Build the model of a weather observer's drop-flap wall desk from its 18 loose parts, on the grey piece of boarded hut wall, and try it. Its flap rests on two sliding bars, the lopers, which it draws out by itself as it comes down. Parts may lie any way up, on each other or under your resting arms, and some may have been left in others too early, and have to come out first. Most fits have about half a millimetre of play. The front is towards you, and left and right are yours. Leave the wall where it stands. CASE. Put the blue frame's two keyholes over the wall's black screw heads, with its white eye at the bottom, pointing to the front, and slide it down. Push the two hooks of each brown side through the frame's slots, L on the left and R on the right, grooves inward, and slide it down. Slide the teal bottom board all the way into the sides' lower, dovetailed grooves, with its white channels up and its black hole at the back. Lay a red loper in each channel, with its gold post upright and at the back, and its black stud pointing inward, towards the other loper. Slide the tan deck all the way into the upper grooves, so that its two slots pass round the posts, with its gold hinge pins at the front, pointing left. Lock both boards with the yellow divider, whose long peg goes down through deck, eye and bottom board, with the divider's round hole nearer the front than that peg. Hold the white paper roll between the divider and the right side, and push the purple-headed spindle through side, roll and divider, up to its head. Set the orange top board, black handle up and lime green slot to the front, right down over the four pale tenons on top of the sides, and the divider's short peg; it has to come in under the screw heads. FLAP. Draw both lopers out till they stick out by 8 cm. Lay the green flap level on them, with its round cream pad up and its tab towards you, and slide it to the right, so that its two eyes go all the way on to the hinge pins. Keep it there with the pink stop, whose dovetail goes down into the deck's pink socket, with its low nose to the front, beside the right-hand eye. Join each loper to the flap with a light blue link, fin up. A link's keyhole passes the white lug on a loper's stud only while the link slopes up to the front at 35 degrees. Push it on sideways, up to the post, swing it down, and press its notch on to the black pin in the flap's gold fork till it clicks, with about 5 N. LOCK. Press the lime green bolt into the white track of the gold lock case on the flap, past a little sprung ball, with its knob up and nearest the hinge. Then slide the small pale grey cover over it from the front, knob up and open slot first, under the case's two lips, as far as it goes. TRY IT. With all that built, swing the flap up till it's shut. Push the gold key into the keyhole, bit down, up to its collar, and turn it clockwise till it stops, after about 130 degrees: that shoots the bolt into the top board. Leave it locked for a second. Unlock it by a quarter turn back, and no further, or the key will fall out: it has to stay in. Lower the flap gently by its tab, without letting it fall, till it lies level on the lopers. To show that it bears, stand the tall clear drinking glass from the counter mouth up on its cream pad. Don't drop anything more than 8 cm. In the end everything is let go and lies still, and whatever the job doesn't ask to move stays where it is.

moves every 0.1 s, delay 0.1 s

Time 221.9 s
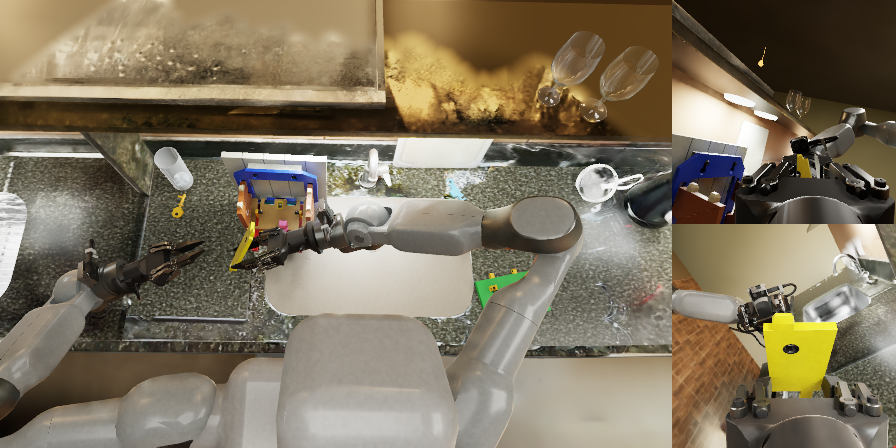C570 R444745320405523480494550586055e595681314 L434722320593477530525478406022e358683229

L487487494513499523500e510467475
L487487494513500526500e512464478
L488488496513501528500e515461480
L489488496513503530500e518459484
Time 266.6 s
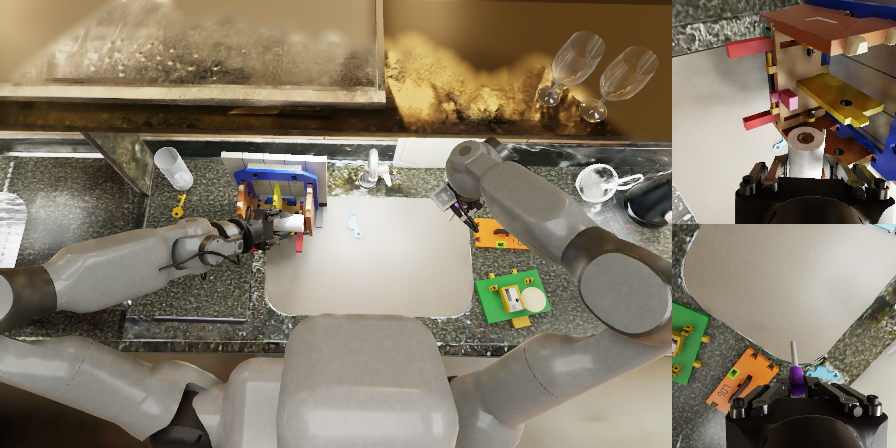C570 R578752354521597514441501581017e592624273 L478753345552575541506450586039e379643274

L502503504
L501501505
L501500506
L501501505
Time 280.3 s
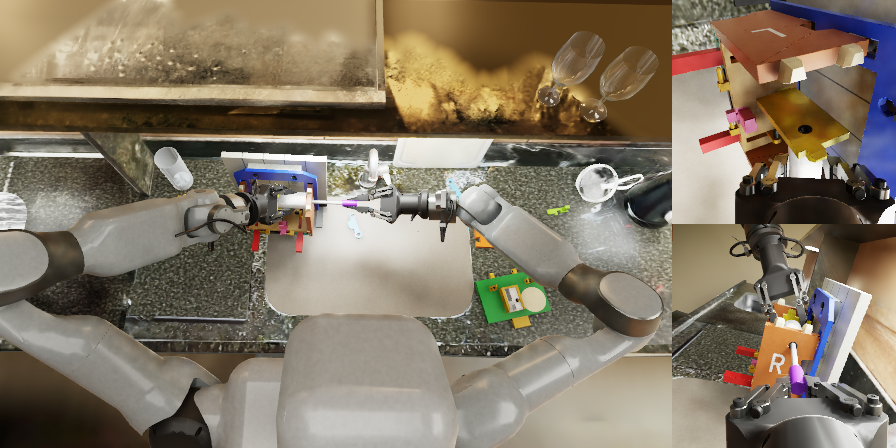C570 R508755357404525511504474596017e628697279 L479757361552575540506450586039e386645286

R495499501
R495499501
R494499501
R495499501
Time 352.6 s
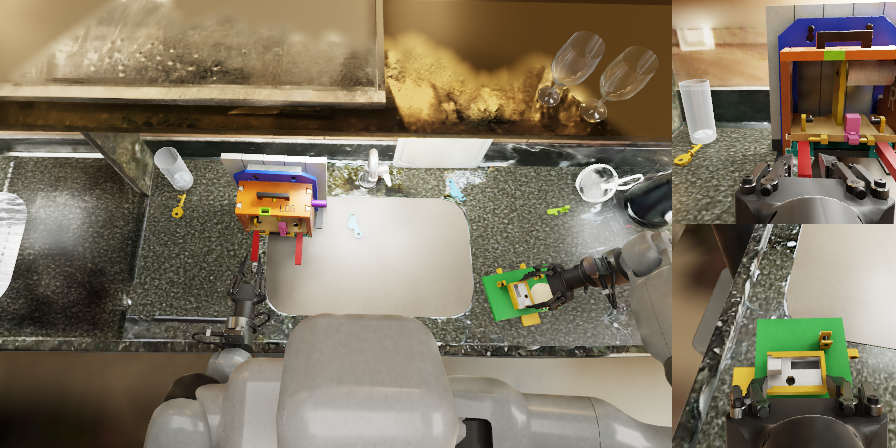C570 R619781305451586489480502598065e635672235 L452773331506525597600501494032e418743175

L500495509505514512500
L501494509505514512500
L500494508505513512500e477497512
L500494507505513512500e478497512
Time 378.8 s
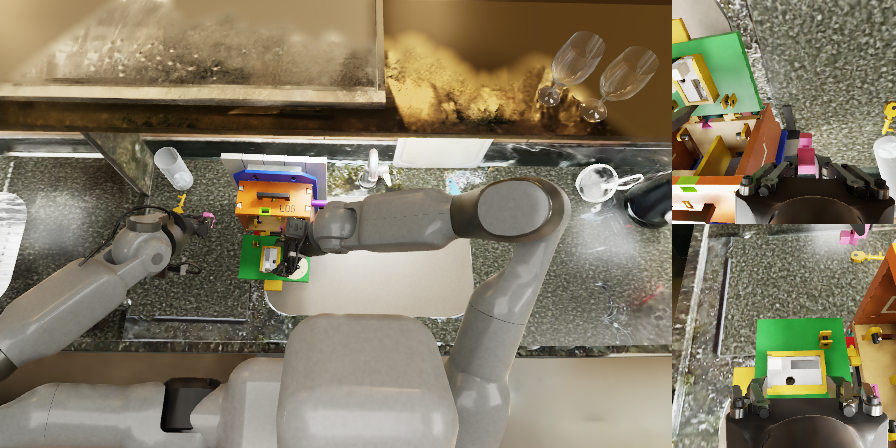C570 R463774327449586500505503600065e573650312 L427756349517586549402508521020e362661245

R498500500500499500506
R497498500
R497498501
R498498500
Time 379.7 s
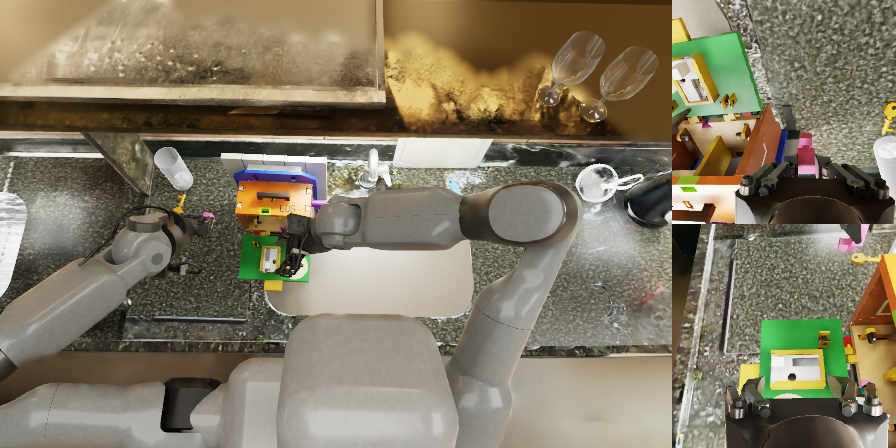C570 R466766326449586499504504600073e576646308 L427756349517586549402508521020e362661245

R502464486e505471474
R499480488e499479483
R501494497
R502501499
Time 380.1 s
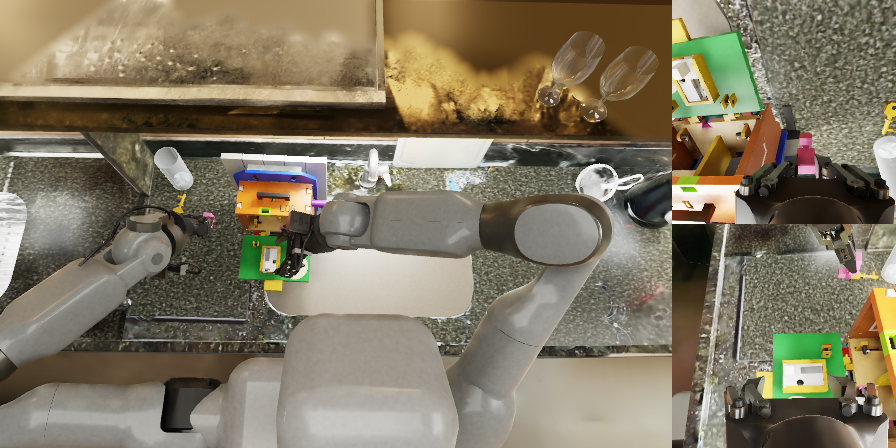C570 R466755323449586500504503600073e579637301 L427756349517586549402508521020e362661245

R501501499
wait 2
R508502500e507501497
R529507500498498502500e525505491
R551513495496496503500e545511483
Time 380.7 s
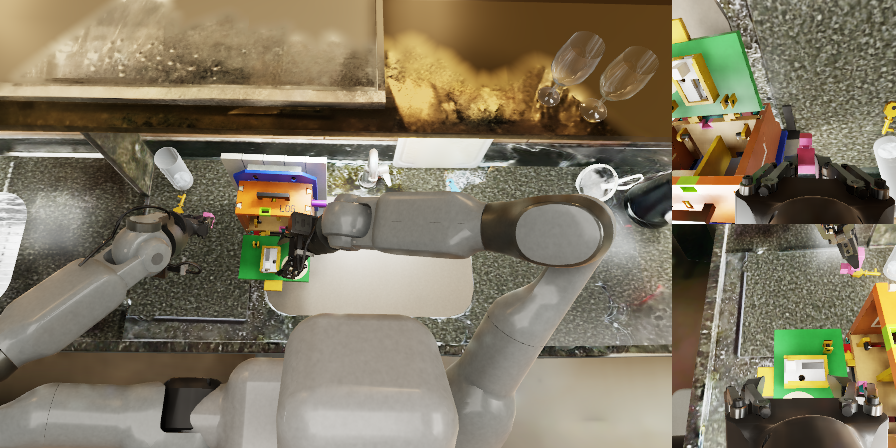C570 R469756322449586498502503600073e582638299 L427756349517586549402508521020e362661245

R563518487494496504500e555517478
R556517478493496504500e551518476
R539512482494498503500e535514482
R516504492497500502500e516507491
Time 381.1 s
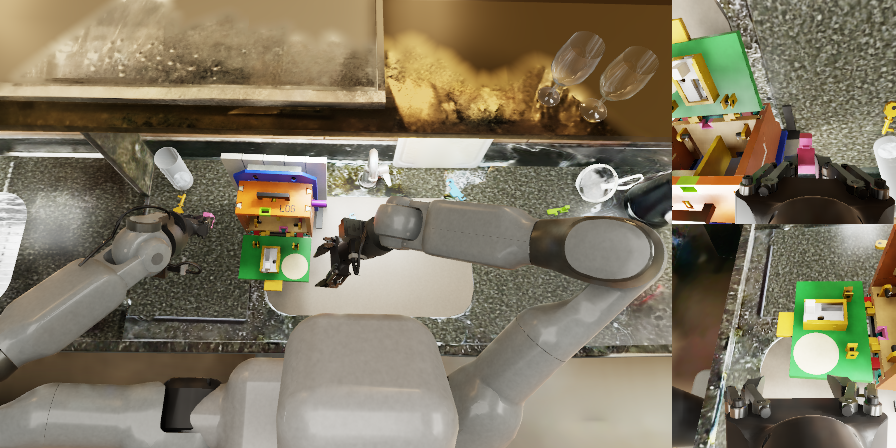C570 R491763316446583487494511599073e598643293 L427756349517586549402508521020e362661245

R504500500
hold
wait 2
R500505508502500501500e501504503
R501519525507500504500e502515511
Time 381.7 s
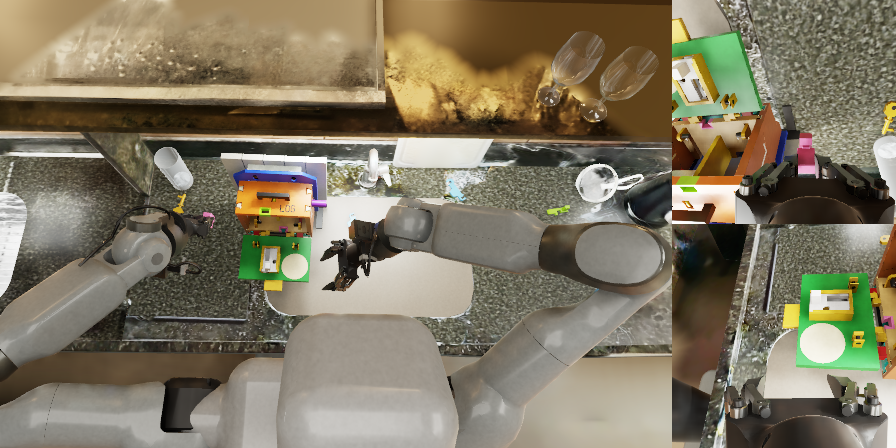C570 R493763315445582486493512599073e602645292 L427756349517586549402508521020e362661245

R505537542511499507500e504528519
R511552544512498507500e504538524
R515557536510498507500e504541523
R515552520507498506500e504537518
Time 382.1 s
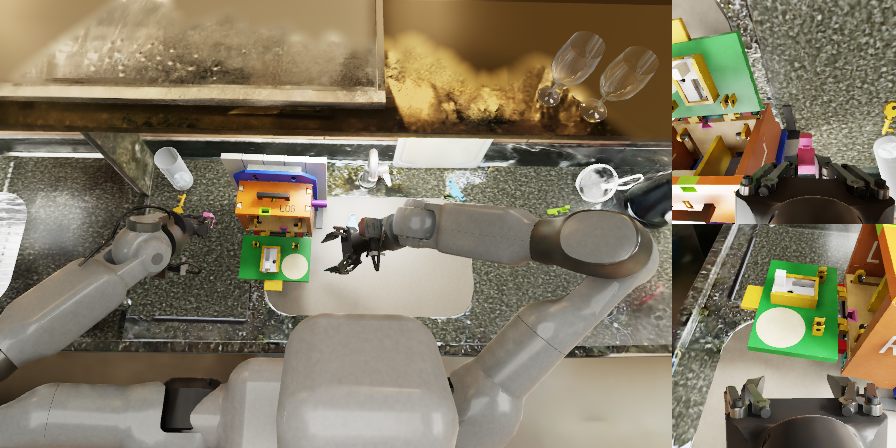C570 R495777331437577498489493599073e603655298 L427756349517586549402508521020e362661245

R513537509504499503500e503526511
R507518502e501512505
R502505502
R500501502
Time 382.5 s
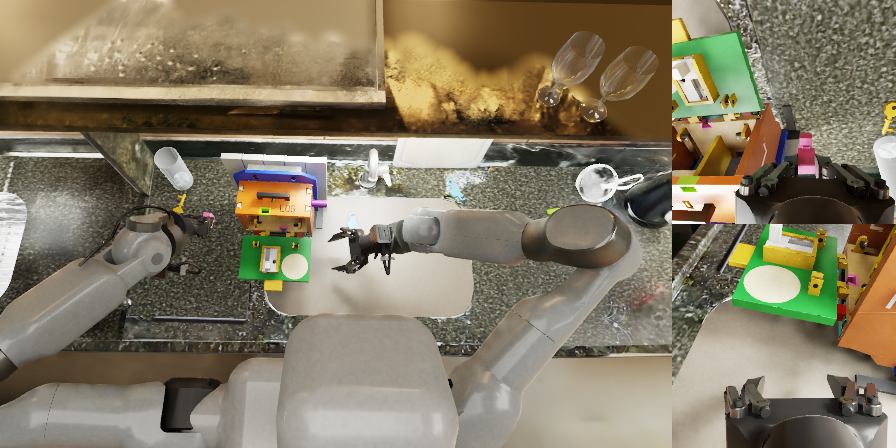C570 R498789334433575500487488598073e603664302 L427756349517586549402508521020e362661245

hold
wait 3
L514502492498499498490
L527503485496497496490
L529503485496498496490
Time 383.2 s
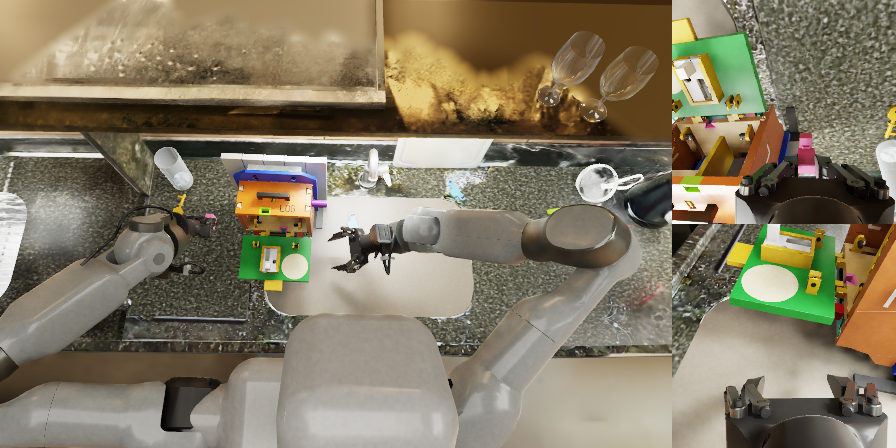C570 R498789334433575501487488598073e603664302 L430756347518586547402510518020e362661247

L529503486496499498490
L532504486496499499490
L529503487496500499490
L529506493498499502490
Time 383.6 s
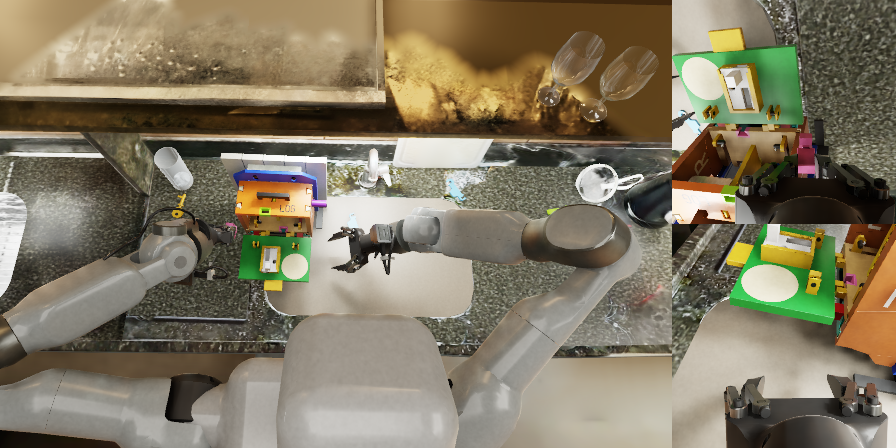C570 R498789334433575501487488598073e603664302 L442758341519588543402515514020e366655256

L533507499500497504490
L532508497500499503490
L529510503502499504490
L529512508503498506490
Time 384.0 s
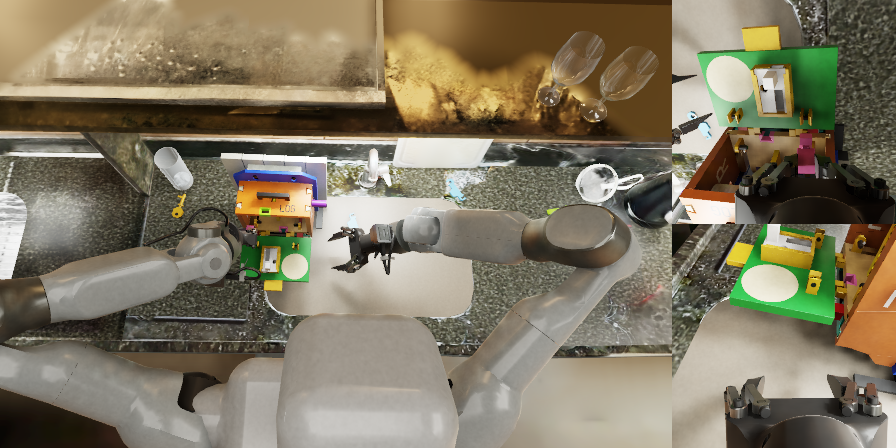C570 R498789334433575501487488598073e603664302 L453760342514589544401510510020e377646274

L528511508502498505490
L523509509503498504490
L518508509503499503490
L515507506502499503490
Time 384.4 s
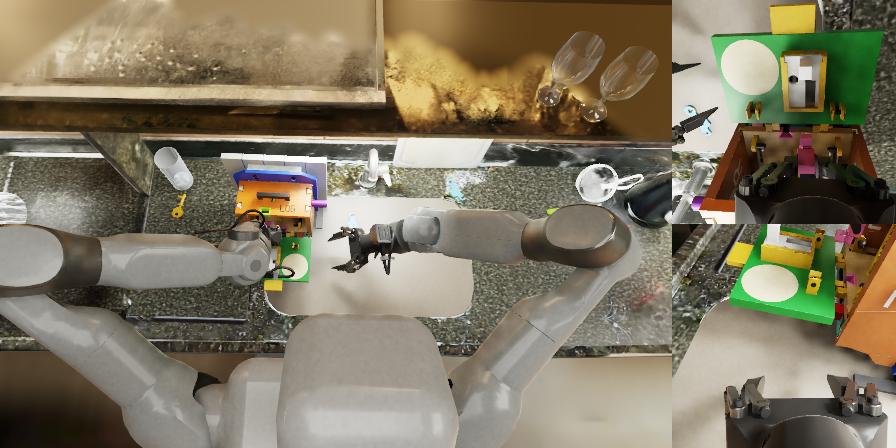C570 R498789334433575501487488598073e603664302 L463764346506587549400503507020e393642292

L512505506502498502490
L511504505501499502490
L507504504501499502490
L506503504
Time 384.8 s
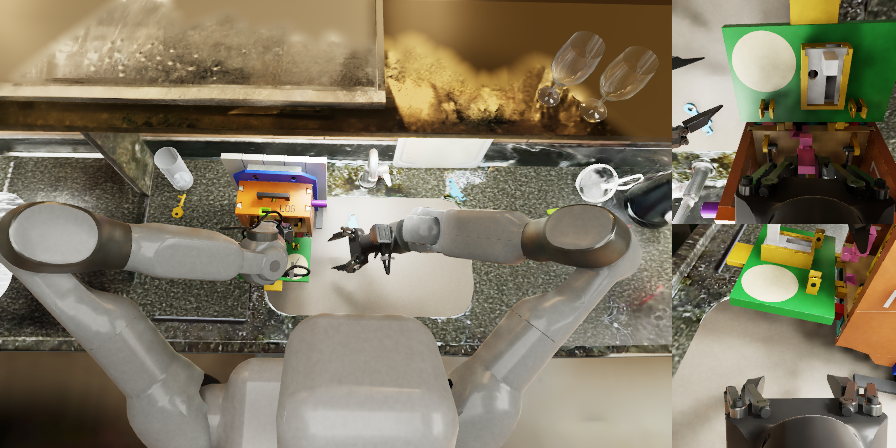C570 R498789334433575501487488598073e603664302 L467766348502586551400499505020e401643300

L504502502
L502503501
L501504500
L500505499
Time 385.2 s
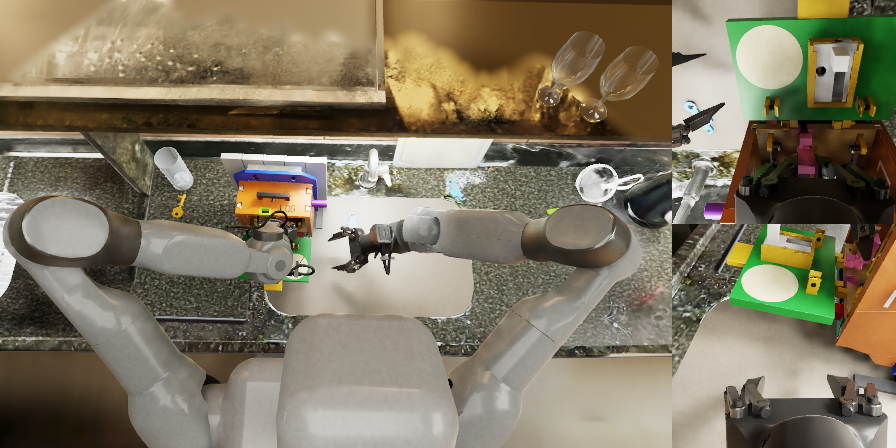C570 R498789334433575501487488598073e603664302 L469767349501586551400498505020e404643302

L500505500
L500505500
L500503500
hold
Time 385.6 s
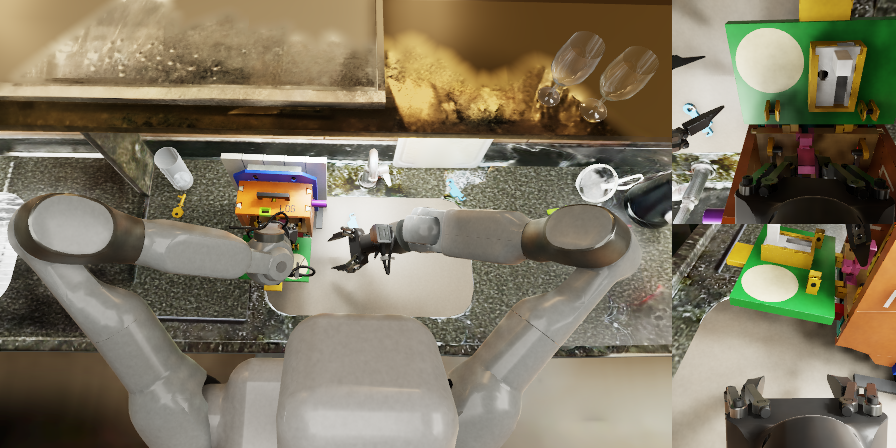C570 R498789334433575501487488598073e603664302 L469768349501586551400498505020e405644303

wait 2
L500502500
L500504501
L500505500
L500504500
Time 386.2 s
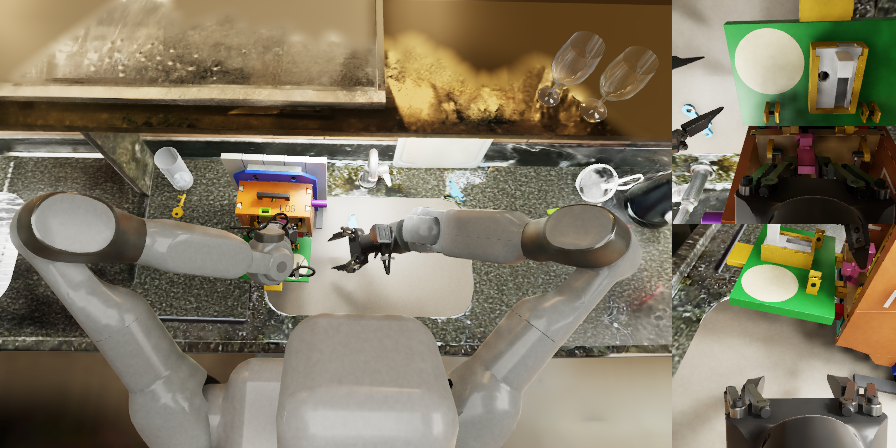C570 R498789334433575501487488598073e603664302 L469770349501586551400498505020e405645304

L500503500
L500502500
L500502500
L500502500
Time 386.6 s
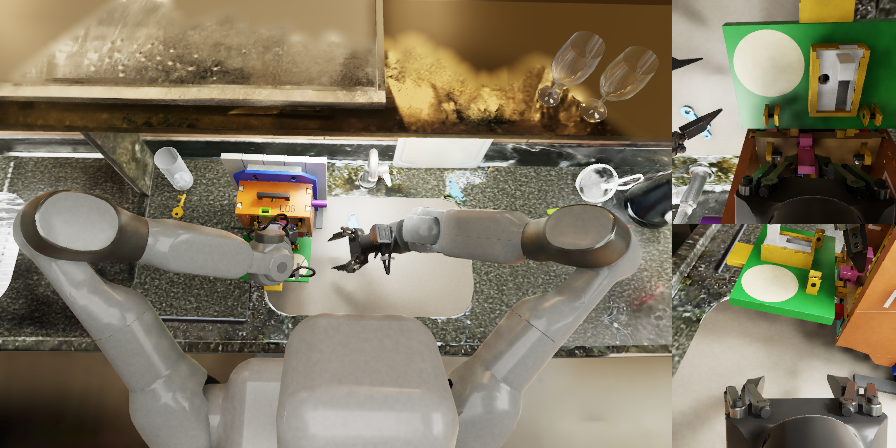C570 R498789334433575501487488598073e603664302 L469771349501586551400498505020e406645305

hold
L500502500
L500502500
L499502500
